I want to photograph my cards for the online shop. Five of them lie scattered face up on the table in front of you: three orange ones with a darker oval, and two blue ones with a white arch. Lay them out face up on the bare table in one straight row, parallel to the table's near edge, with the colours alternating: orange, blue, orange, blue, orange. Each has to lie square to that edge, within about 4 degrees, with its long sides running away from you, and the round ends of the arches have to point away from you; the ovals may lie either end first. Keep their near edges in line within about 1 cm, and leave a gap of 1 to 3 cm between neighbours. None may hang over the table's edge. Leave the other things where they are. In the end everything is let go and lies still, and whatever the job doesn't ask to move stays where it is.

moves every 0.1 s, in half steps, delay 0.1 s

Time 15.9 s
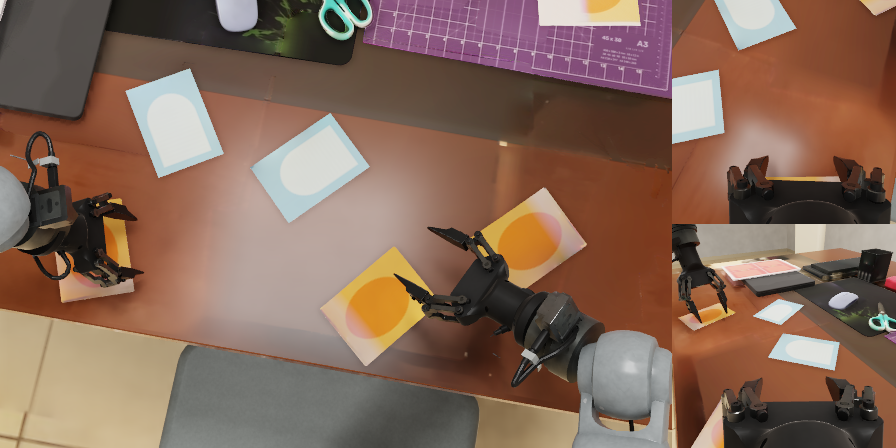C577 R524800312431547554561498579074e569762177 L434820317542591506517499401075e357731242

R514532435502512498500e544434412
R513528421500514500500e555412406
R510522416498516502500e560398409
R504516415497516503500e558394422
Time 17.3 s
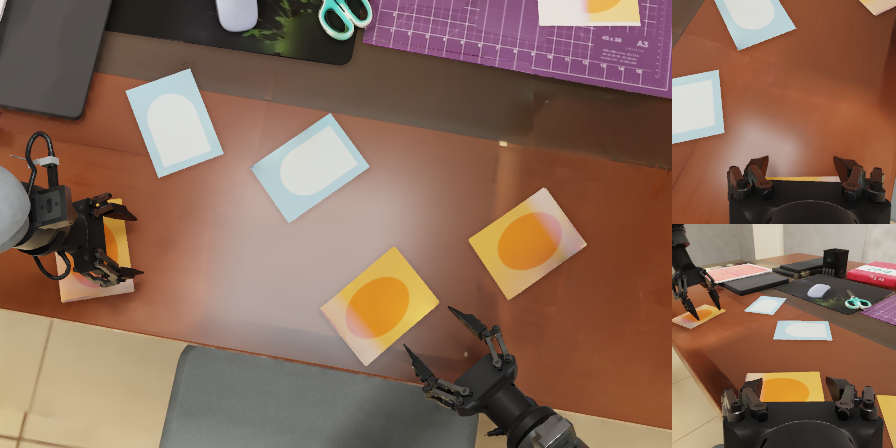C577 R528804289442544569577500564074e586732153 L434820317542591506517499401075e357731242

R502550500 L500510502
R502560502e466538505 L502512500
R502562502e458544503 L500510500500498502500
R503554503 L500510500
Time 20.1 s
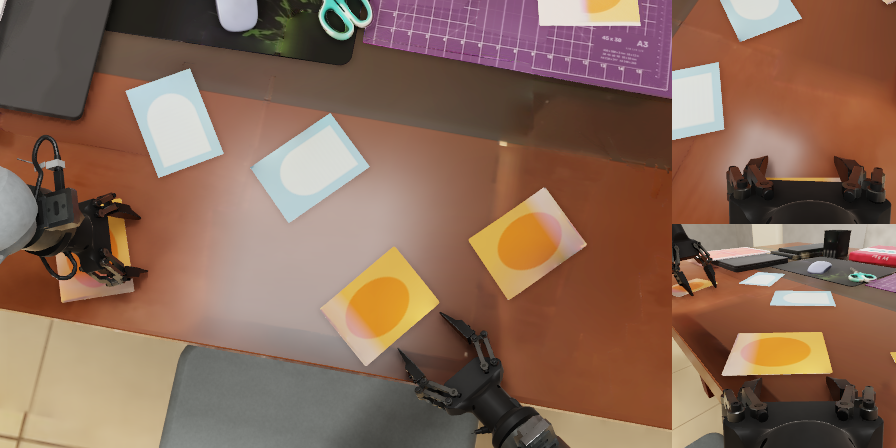C577 R528826291443543570577499564075e566750156 L434826318542591508517500402076e359734242

R483506516498494500500e480524519 L488506490
R485506516498490500500 L488506492
R491506516500486498500 L488508492
R489504517500486498500 L488508492
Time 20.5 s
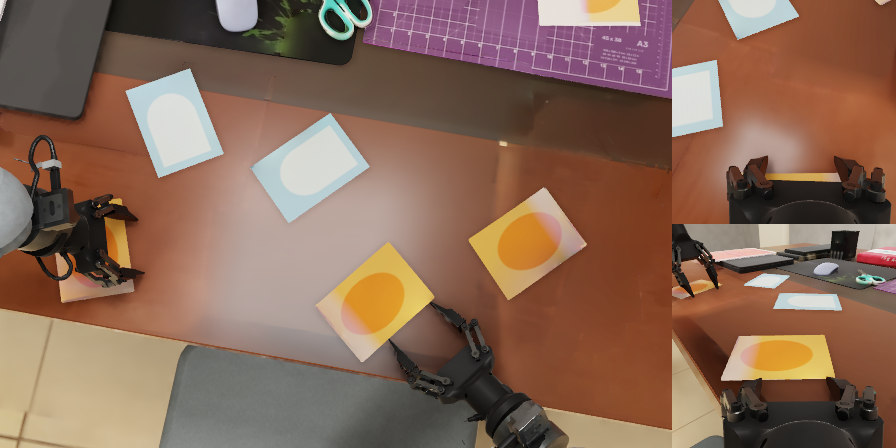C577 R524826294440543567574499567075e564754159 L433826318542590507516500401076e359733242

R489506515500486498500e501524533 L486508493
R489506515500486500500e493526532 L486508493
R489506517498488500500 L484508493
R489506517498488498500 L484508493
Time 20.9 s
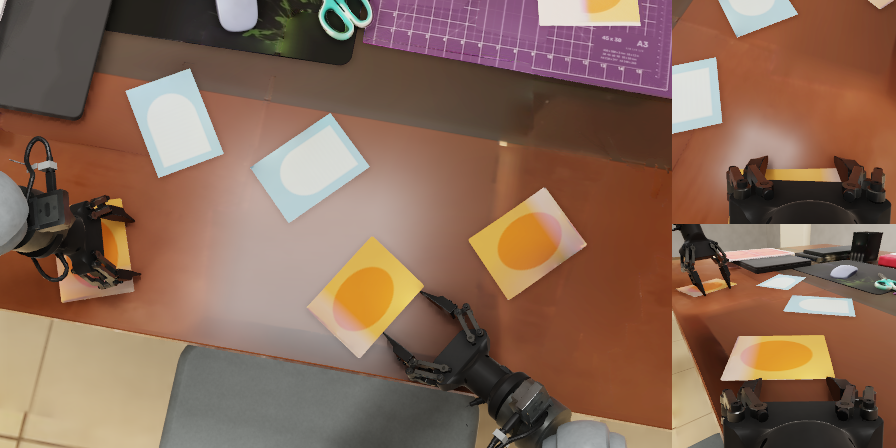C577 R522826297433543561567499574075e566757165 L432826317542590506516500401076e358732241

R487506513500486498500 L484508493497500503500
R487506513500484498500e494524536 L486508493497502503500
R487506513500484498500e485526536 L484508493498504502500
R485506516500488500500 L484508493498506502500
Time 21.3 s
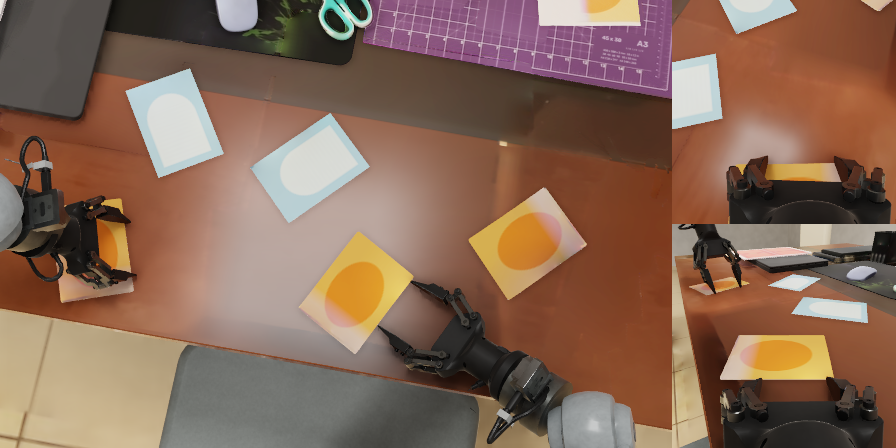C577 R519826300427544553559499581075e567761172 L430826317542590506515499401076e358731241

R487506513500488500500 L484508493
R484506512498486498500 L486508493498504502500
R484506512498486498500e486522538 L486508493
R484506512500486498500e478524538 L486508491498504502500
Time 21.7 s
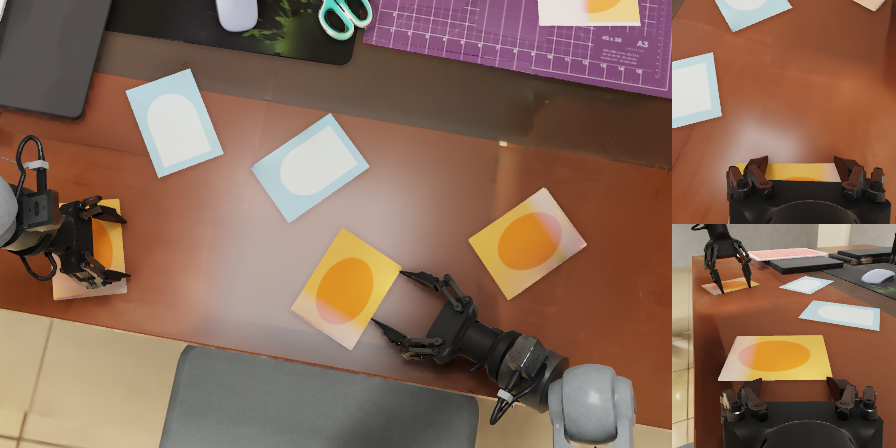C577 R516826302422544545550499587075e567765180 L428826317542591505511500401076e357730242

R483504514500488500500 L486508491498504500500
R484506512500486500500 L486508493496504501500
R482506510500486500500 L486508493497504503500
R482506510500486498500e492514539 L484508493498504502500
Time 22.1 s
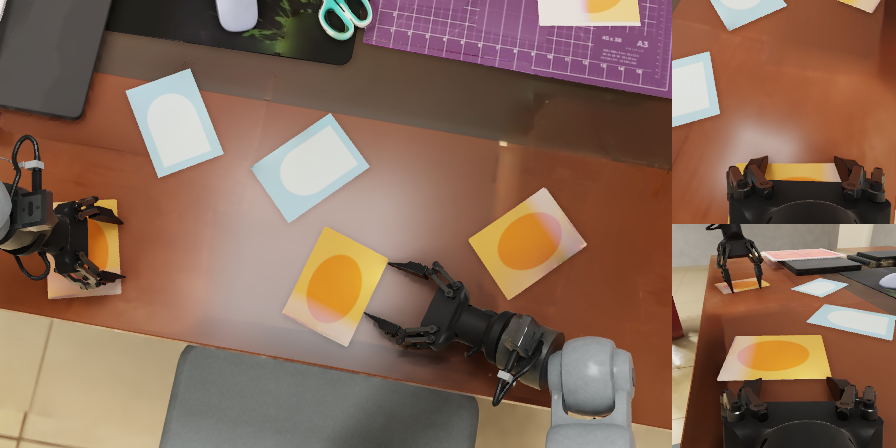C577 R513826305419543539543499590075e565768187 L427826317543590503509499400076e356729242

R481506508500486498500e490514539 L484508493498506502500
R480506511500486500500 L484508493
R479506509500486498500 L484508493498504502500
R479506507500486498500 L484508493498504502500
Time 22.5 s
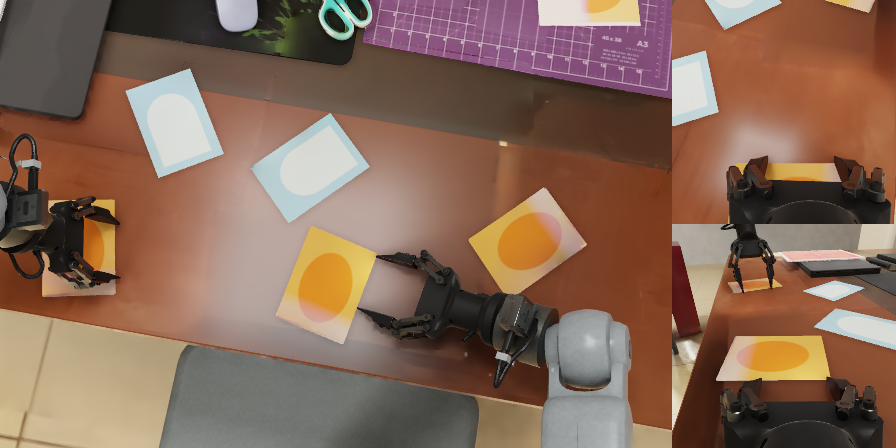C577 R509826307415543531533499594075e565770195 L425826317543590502505500400076e356728242

R479506505500486498500 L484508491497504503500
R479506505498488500500 L484508491497506503500
R477506505498490500500 L484508493498506502500
R476506503500490498500 L484508493
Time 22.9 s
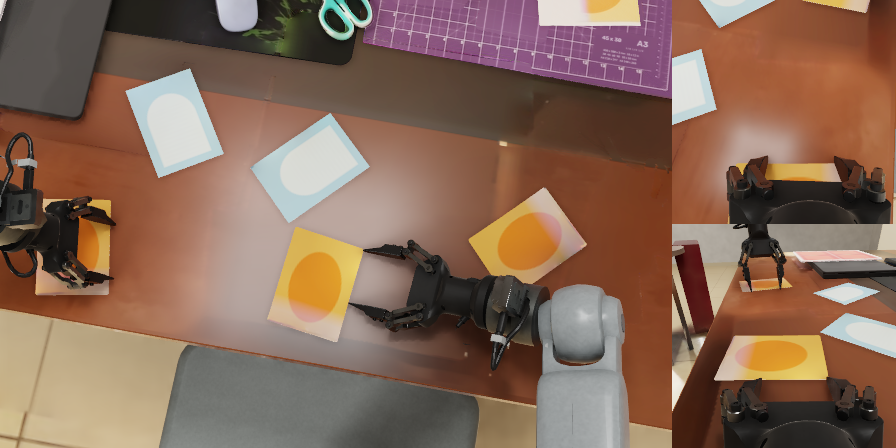C577 R506826308413543524527499596075e565770201 L424826316543590500501499400076e356728243

R474506502500488498500 L482508494498504502500
R474506502500488498500 L484508493498506502500
R476506501500490500500e483506526 L484508493497506503500
R480506500500492500500e482506520 L485508495
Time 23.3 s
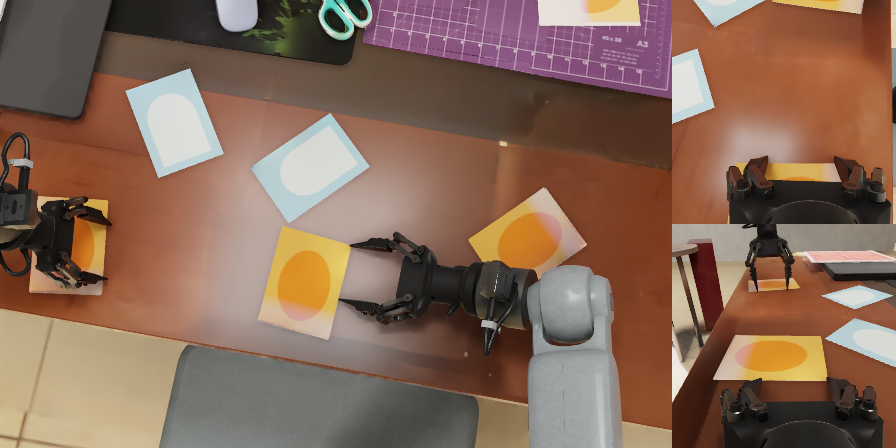C577 R502826310412544519520498598075e565771206 L422826316543591499498500400076e355727243

R484506500498494500500 L487508495
R489506498 L489508494
R489506496500496498500 L489508494498502502500
R487506497500494498500 L489508494
